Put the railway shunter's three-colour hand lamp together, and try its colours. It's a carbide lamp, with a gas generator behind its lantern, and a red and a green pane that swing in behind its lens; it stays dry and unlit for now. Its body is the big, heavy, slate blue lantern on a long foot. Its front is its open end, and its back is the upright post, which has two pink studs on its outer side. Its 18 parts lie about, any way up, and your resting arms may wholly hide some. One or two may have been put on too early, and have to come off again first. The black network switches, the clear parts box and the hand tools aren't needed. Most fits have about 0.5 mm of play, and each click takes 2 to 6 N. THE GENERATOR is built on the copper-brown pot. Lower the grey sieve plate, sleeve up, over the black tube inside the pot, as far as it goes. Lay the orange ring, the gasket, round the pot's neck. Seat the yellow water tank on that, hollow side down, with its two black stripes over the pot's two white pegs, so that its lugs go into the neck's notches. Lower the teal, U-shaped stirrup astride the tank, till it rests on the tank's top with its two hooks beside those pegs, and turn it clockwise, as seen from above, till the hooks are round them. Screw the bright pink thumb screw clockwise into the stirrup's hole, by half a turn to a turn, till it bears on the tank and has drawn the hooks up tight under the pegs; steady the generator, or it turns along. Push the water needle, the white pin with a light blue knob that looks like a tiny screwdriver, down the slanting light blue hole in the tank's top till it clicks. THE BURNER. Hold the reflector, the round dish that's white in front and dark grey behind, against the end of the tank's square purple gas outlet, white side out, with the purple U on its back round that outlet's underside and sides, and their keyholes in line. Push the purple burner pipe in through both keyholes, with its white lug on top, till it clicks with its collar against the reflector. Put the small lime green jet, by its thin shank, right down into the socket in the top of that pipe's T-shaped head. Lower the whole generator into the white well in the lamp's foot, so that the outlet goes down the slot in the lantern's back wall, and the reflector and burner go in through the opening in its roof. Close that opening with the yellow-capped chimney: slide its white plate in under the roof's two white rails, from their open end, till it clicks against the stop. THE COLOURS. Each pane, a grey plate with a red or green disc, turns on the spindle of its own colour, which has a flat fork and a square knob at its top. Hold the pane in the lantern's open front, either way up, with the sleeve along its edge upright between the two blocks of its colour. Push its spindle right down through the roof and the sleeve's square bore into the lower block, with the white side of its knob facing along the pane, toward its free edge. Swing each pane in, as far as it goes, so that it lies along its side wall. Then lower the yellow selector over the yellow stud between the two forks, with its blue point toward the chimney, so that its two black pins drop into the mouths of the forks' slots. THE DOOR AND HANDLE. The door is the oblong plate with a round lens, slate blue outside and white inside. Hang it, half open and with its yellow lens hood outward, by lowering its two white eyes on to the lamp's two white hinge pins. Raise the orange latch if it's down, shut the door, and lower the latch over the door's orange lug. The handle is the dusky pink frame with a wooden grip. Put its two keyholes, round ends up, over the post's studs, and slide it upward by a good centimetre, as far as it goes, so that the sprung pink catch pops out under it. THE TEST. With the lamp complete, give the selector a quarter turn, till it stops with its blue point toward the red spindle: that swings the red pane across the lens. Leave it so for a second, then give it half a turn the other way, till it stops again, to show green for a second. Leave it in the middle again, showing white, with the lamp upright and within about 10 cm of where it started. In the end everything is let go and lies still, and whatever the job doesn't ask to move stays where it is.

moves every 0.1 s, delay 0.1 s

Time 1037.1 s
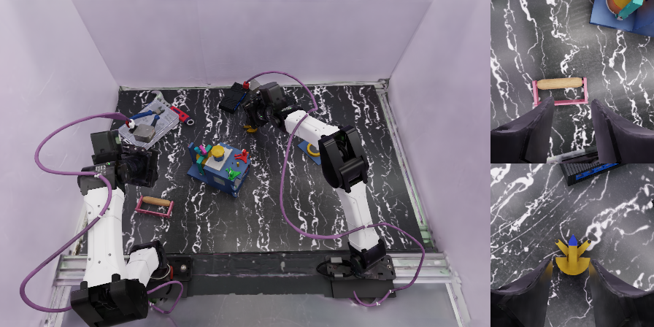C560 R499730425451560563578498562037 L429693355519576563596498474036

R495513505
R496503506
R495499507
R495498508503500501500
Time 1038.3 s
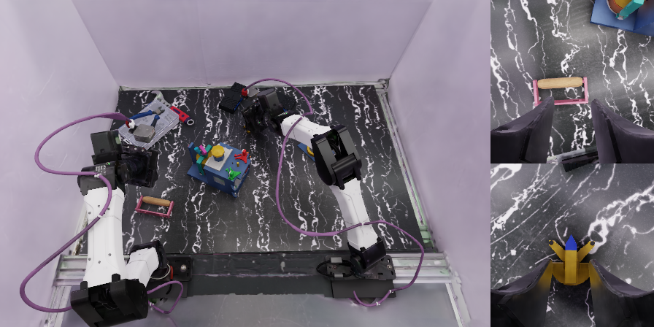C560 R498740426452562562578499562037 L428694355518576563596498474036

R497494504
R498498502
R498499501
hold
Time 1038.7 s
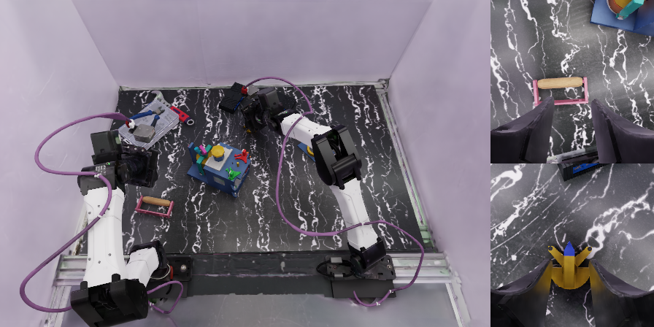C560 R498738428452561563579498562037 L428694355518576563596498474036

hold
hold
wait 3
R500500499500500500462
R500500500500500500462
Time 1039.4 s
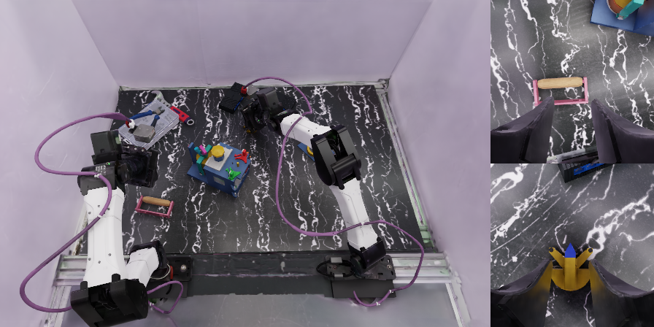C560 R498738428452561563579498562037 L428694355518576563596498474036

R501500500500500500475
R501500500500500500491
R501501500500500500491
R501500500500500500491
R502493499
R502486499
R502479499
R503472499
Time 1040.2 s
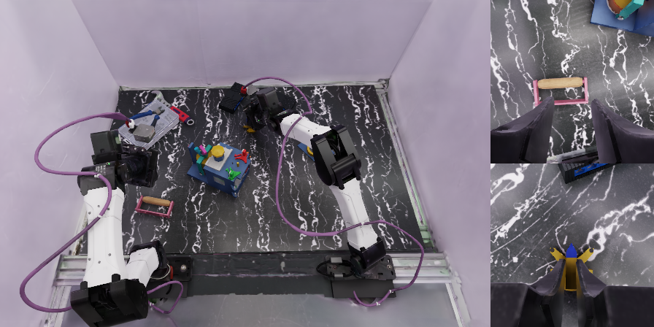C560 R497738428452561563579498562010 L428693355518576563596498474036

R502472499
R502474499
R502477499
R502476499
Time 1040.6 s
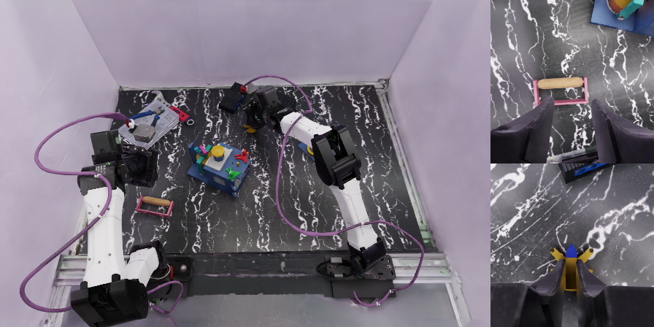C560 R498737428452562562579498562010 L428693355518576563596498474036

R502475500
R501475501
R501475501
R500478502
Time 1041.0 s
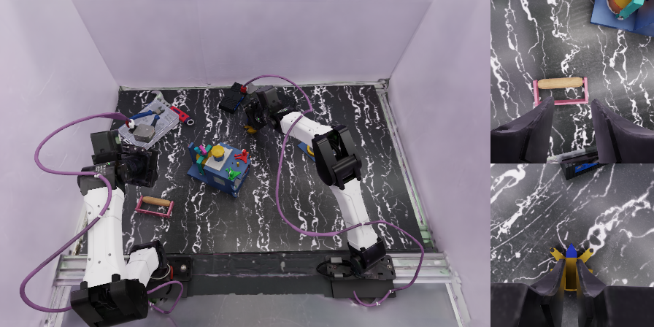C560 R498736427453563562578498562010 L428693355518576563596498474036

R501486502
R501497501
R501507499
R501510498
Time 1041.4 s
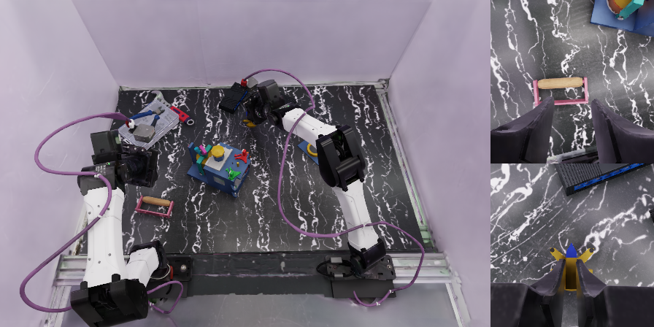C560 R497729428451559564579498562010 L428693355518576563596498474036

R500509499
R501509499
R501509499
R500509499
R500508499
R500508499
R501508500
R500494498
R498480496500499500491
R492463485500496500491
R486446477501494501491
R481434464502492501491
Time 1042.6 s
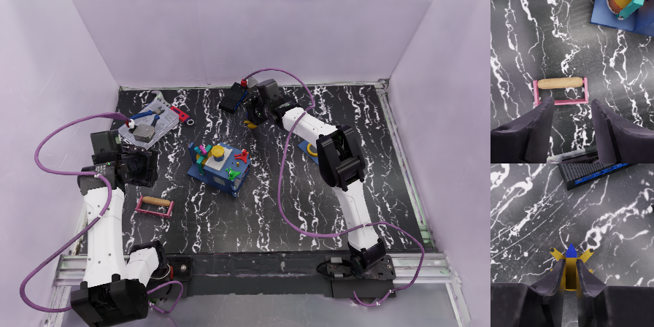C560 R498729427452562563579498562010 L428693355518576563596498474036

R481436469504492502491
R478433463505491503491
R480441457504490502491
R483448448502488501491
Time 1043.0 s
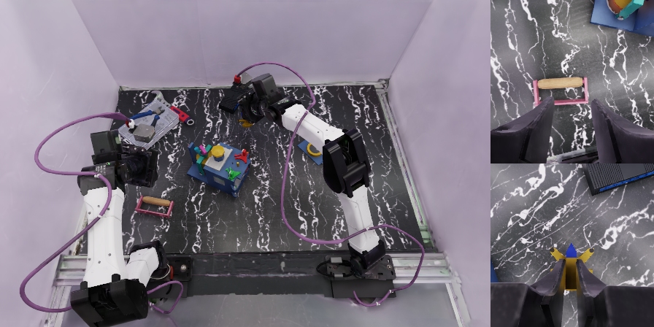C560 R493715418448561560575498567010 L428693355518576563596498474036

R484455443501488501491
R487462442500488500491
R491469449500489500491
R494476450499489499491
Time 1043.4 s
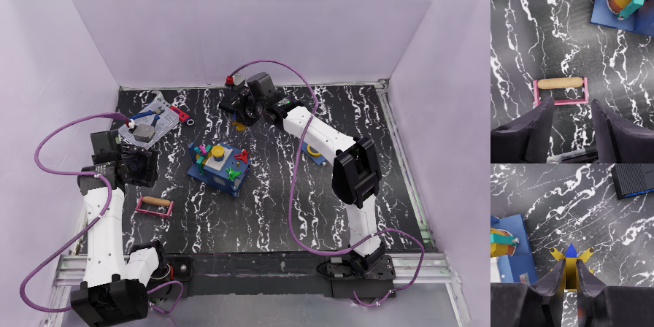C560 R487702404442560556568498573010 L428693355518576563596498474036

R496480449499489499491
R497481449499489499491
R497481447500489500491
R497481446501489501491
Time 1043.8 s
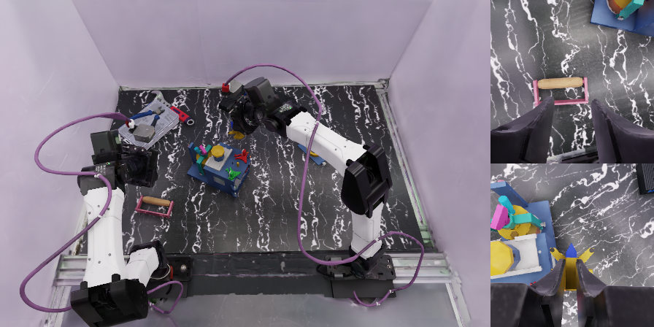C560 R486697391438561550561498579010 L428693355518576563596498474036

R499485453501490501491
R500492454501490501491
R501498458501490501491
R502504460500491500491
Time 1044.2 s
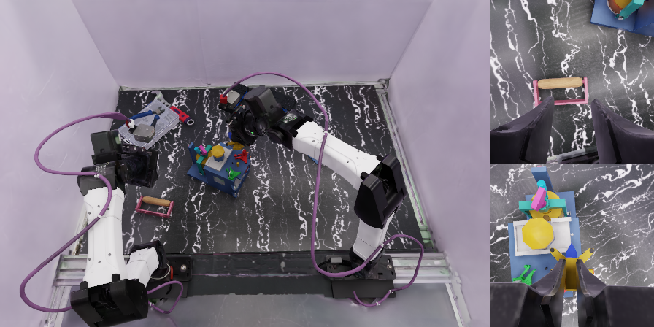C560 R486694378435561544555498584010 L428693355518576563596498474036

R499500469501492501491
R496500480503494503491
R497502488503495503491
R497505491503496503491
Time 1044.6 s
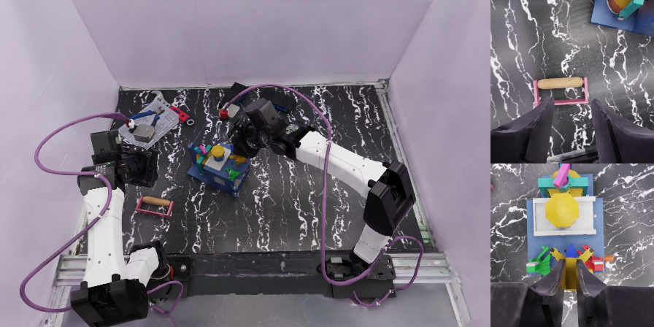C560 R487698369434564540551499586010 L428693355518576563596498474036

R496502493503496504491
R496500494503496504491
R495498494503496504491
R495497495504497504491
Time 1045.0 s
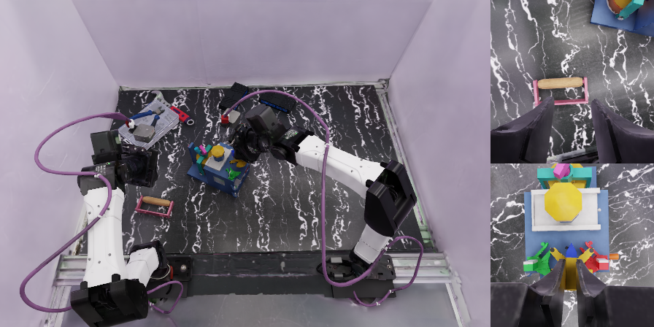C560 R487702369434564539550499586010 L428693355518576563596498474036

R496498495504497504491
R496500495503497503491
R497499494503497503491
R497498494502497502491
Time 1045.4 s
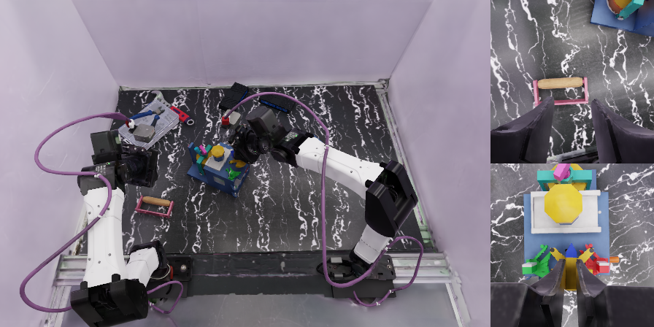C560 R487703369433562540550499587010 L428693355518576563596498474036

R498499494502497502491
R498499493501497501491
R498499493501497501491
R499499493501497501491
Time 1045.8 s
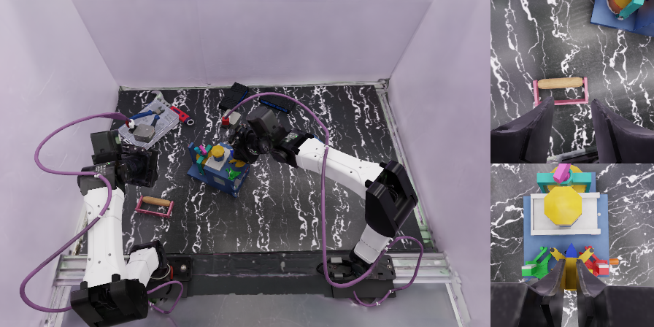C560 R487703369432561540550499587010 L428693355518576563596498474036

R499499493501497501491
R499499494
R499499496
R499499498
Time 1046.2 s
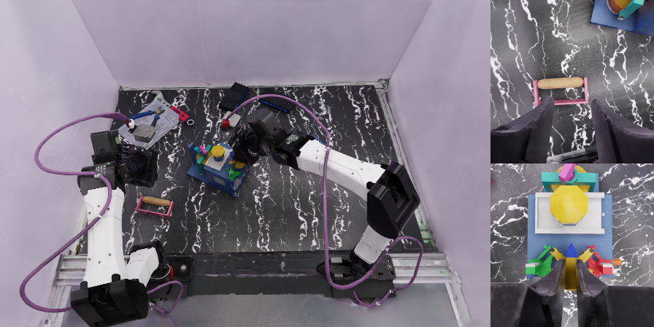C560 R486703368431561539548498588010 L428693355518576563596498474036

hold
R501498501
R501499501
R501499502
R501499501
R501499501
R501499501
R501499501
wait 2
R500500501
R500501501
R500502501
R500503501
R500503501
R500504501
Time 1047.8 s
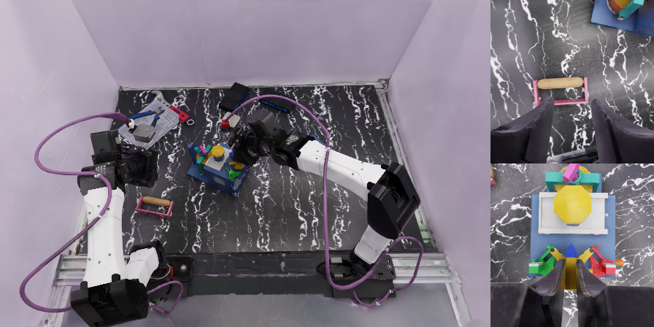C560 R486703367430560539547498588010 L428693355518576563596498474036

R500503501
R499503501
R500504501
R500504501
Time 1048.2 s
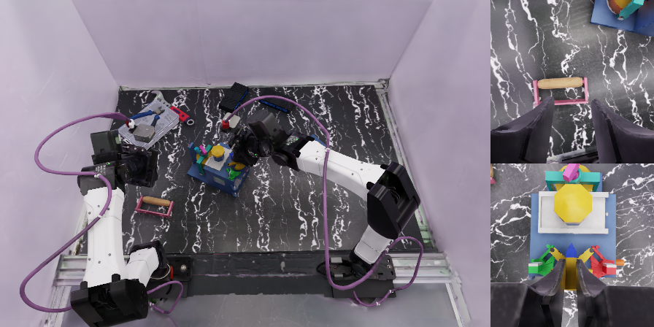C560 R486703367430560539547498588010 L428693355518576563596498474036

R500504501
R500504501
R500504501
R500504501
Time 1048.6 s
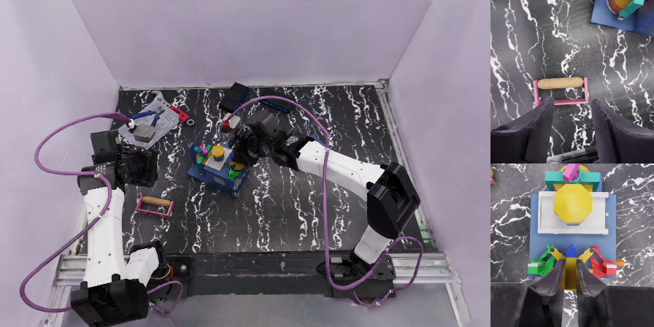C560 R486704367430560539547498588010 L428693355518576563596498474036

R500504501
R500504500
R500503500
R500503500
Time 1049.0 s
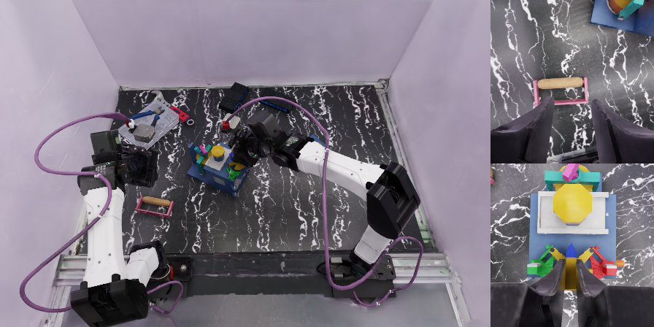C560 R486704367430560539547498588010 L428693355518576563596498474036

R500502500
R500502500
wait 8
R500505500
R500508500
R500509500
R500510500
R500511500
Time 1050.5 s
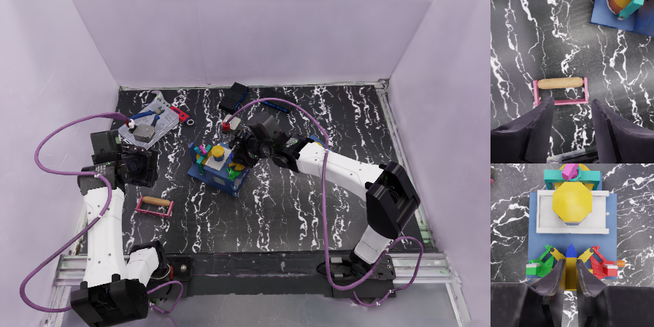C560 R486705367430560539547498588010 L428693355518576563596498474036

R500512500
R500510500
R500509500
R500507500
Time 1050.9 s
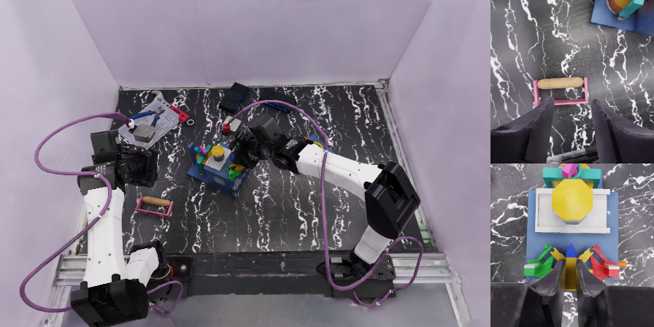C560 R486707367430559539547498588010 L428693355518576563596498474036

R500507500
R500506500
R500506500
R500506500
R500503500
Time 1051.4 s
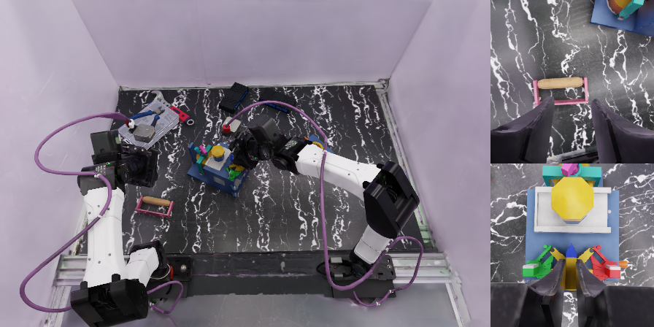C560 R486708367430560539547498588010 L428693355518576563596498474036

R500502500
R500502500
R500502500
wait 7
R500502500499500499527
R500502500499500499527
R500501500500500499524
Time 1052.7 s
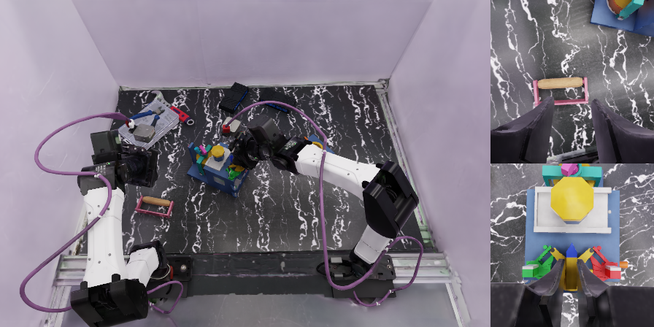C560 R486709367430560539547498588022 L428693355518576563596498474036

R501496500
R500489500
R500488500
R500489500
R504479499502500502500
R509469498502500503500
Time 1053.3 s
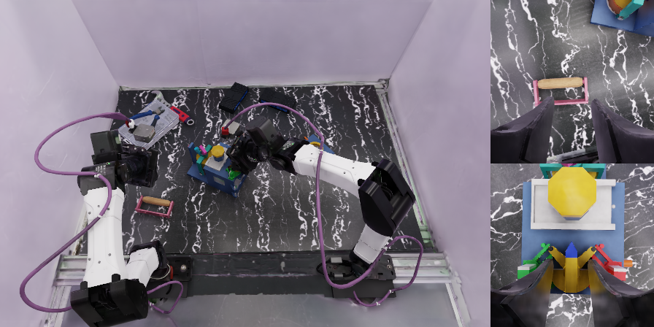C560 R486711367431562537547499588036 L428693355518576563596498474036

R511462497502500502500
R512459498502500502500
R507468500
R505481501
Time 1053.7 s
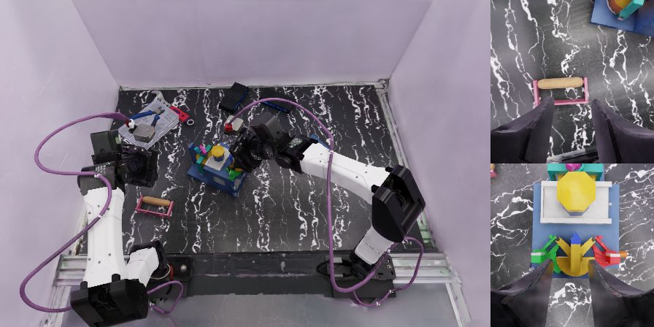C560 R488704365431561538547498588036 L428693355518576563596498474036

R503491502
R502495504
R501493505
R500492505
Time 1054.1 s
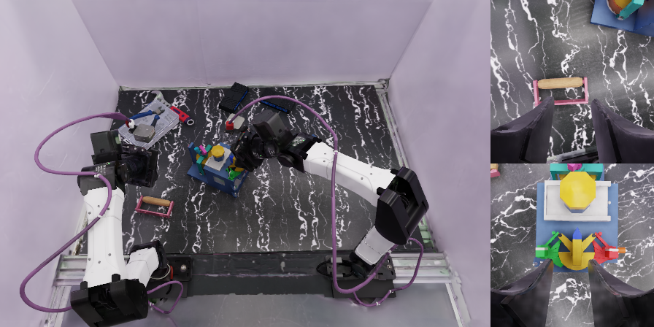C560 R490701364431562538547498588036 L428693355518576563596498474036

R499492505
R499493504
R499496502
hold
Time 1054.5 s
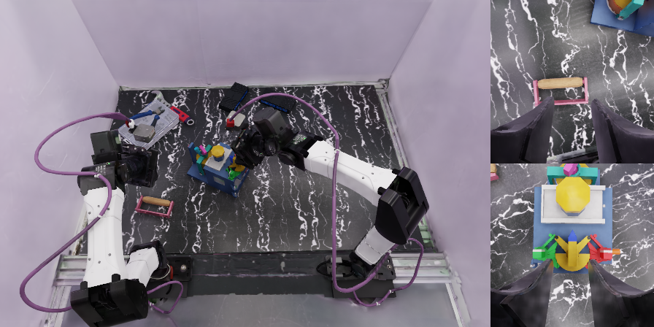C560 R490699365431561539547498588036 L428693355518576563596498474036

hold
hold
R506498504502500497540
R512495508503499494540
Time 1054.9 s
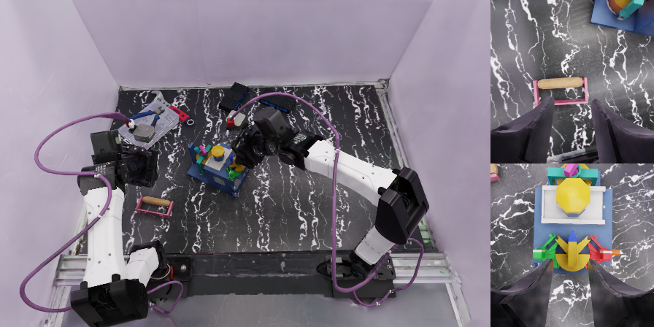C560 R490699365430560539547498588036 L428693355518576563596498474036

R522499516506498487539
R530506522509497482512
R535518524509496477507
R538530525508495473500
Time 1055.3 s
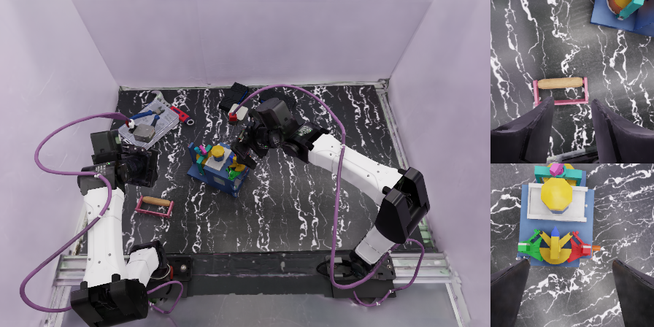C560 R495694370433562541544488589085 L428693355518576563596498474036

R540535525507495470500
R541535524507494470500
R542533523507492470500
R543530522506491471500
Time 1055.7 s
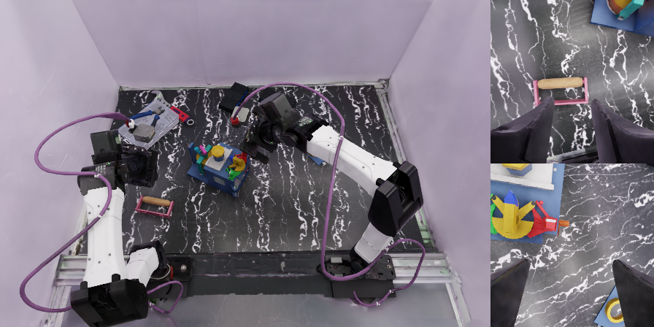C560 R505700377445571543536474590085 L428693355518576563596498474036

R543530521505490470500
R543530519504490470500
R543530517502489470500
R543529516501488471500
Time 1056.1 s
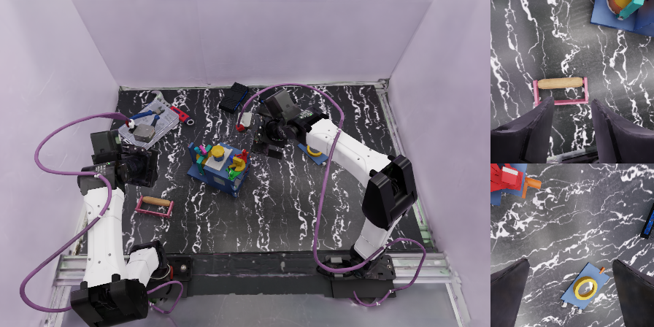C560 R517705385459580544520461590085 L428693355518576563596498474036

R543528515500487471500
R544528513499486471500
R543527511497486471500
R542527510496485472500
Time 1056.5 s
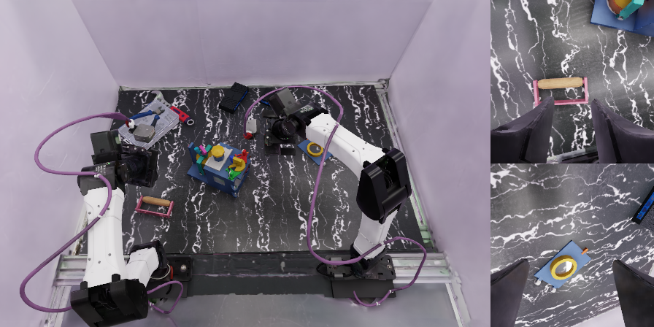C560 R529710391473587542500457590085 L428693355518576563596498474036

R543527509495485472500
R543527507493484472500
R543528505492484473500
R542527504491483473500
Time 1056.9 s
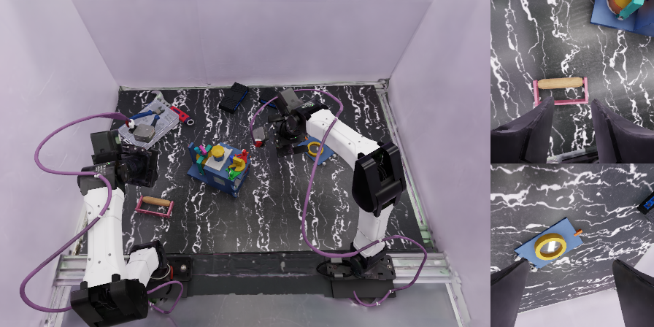C560 R542715396489593536476462589085 L428693355518576563596498474036

R542529502490483474500
R541529501488483474500
R531523499490487480500
R529523497490488482500
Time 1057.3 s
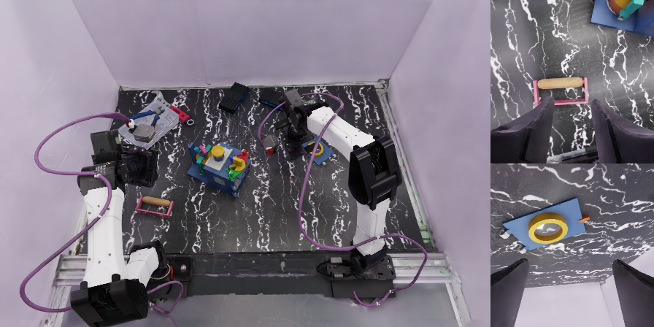C560 R552719400502595530456474586085 L428693355518576563596498474036

R526521495491489484500
R525522495490490484500
R525524493490492485500
R522526491490493486500
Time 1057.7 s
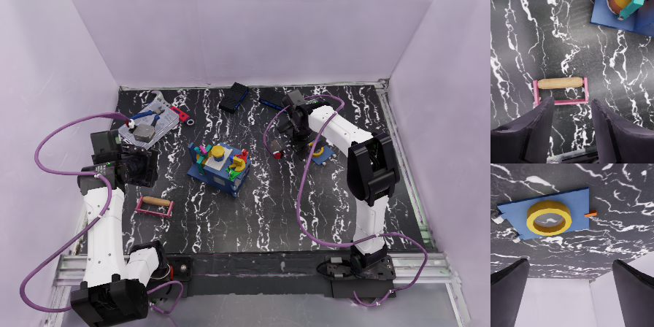C560 R556721402507596527447481582085 L428693355518576563596498474036

R519522490491495488500
R517522489492496490500
R517524488492497490500
R517525488492498490500
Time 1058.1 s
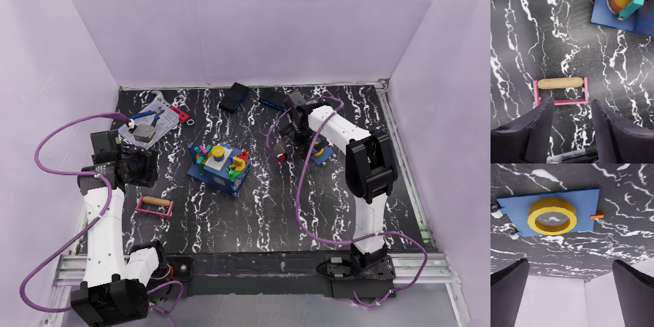C560 R559723403511596525441486579085 L428693355518576563596498474036

R517526488492498490500
R515524488493499491500
R514522488493500492500
R512519488494500493500
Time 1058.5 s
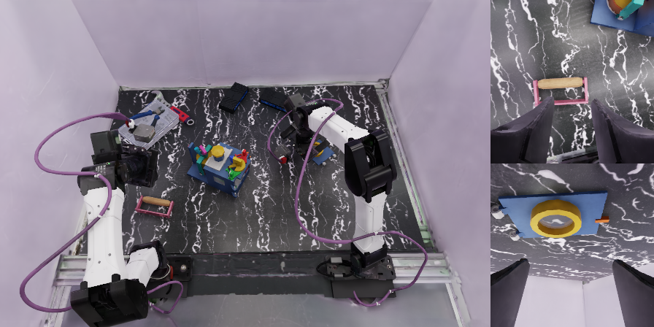C560 R561726403513596523438490578085 L428693355518576563596498474036

R512518488494500493500
R512517488494500493500
R512518488494501493500
R511516489494501494500
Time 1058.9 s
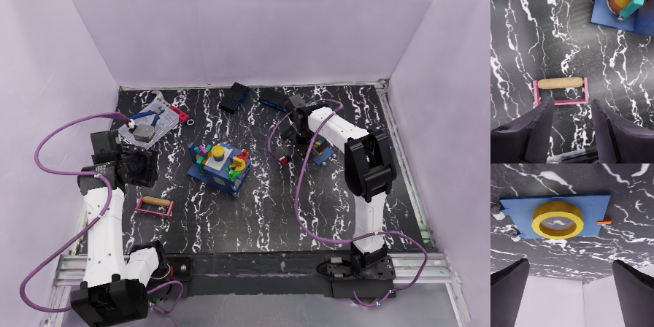C560 R561727403515596522438492578085 L428693355518576563596498474036

R508510492496501496500
R505503495498500498500
R502499497
R501497498
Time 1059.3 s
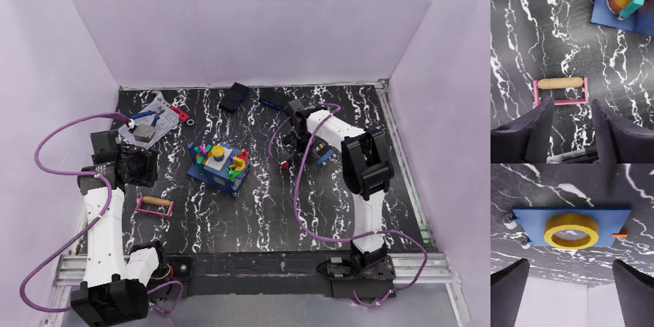C560 R564731401519596519438497578085 L428693355518576563596498474036

R499497499
R499497500
R499497500
R499497500
R499497500
R499497500
R499496500
R499497500
R499504501
R499510502
R499514502
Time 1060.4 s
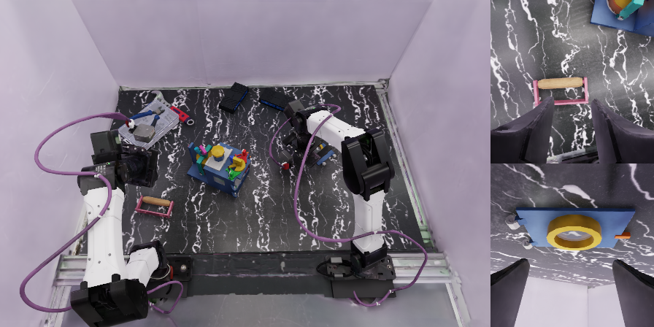C560 R564731400519596518438498578085 L428693355518576563596498474036

R498513504501501501500
R498513506
R498514506
R499517505
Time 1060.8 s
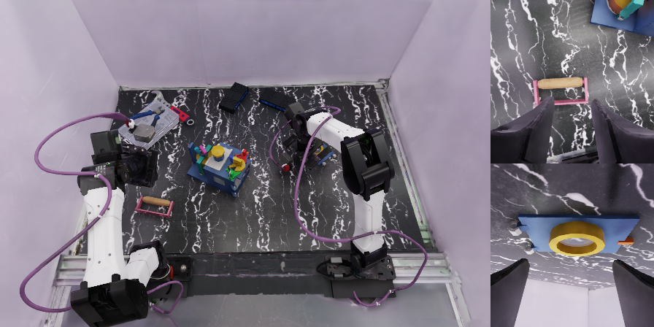C560 R564733400519596518438498578085 L428693355518576563596498474036

R500520503
R500521503
R500522503
R500520503
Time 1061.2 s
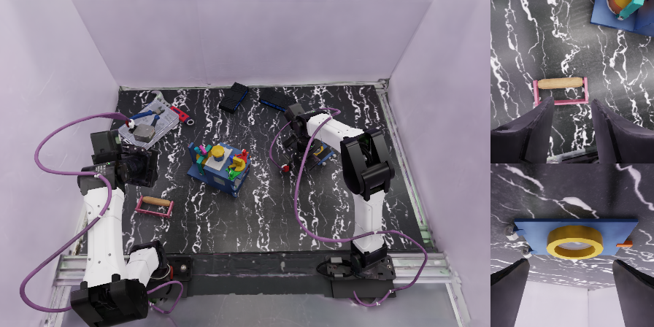C560 R564734400519596519438497578085 L428693355518576563596498474036

R500518503
R500516502
R500515502
R500515502
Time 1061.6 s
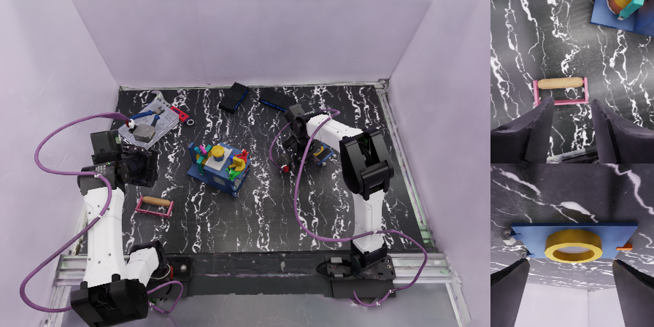C560 R564735400519596520438496578085 L428693355518576563596498474036

R500515501
R500514501
R500508501
R499502501
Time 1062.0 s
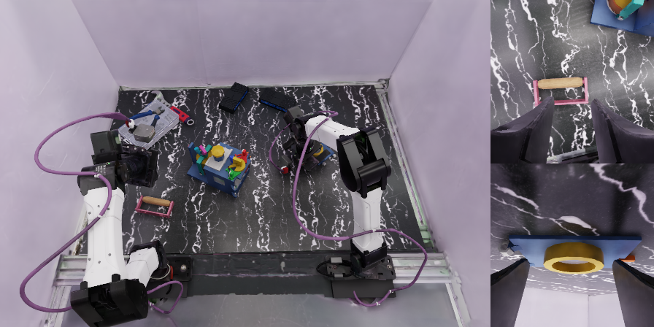C560 R564739400519596518438498579085 L428693355518576563596498474036

hold
hold
hold
hold
R500499500500500501460
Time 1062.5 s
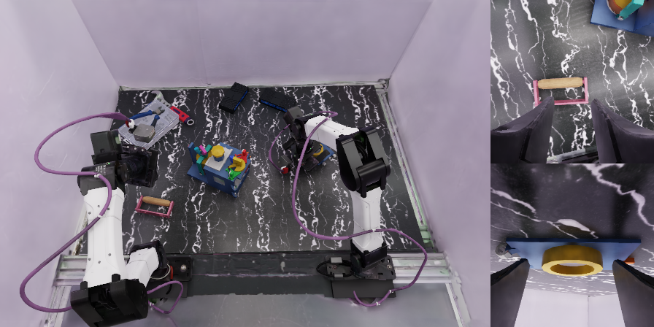C560 R564739401519596518438498579085 L428693355518576563596498474036

R500499500500500501460
R500499500500500501460
R500499499500500500460
R500499499500500500460
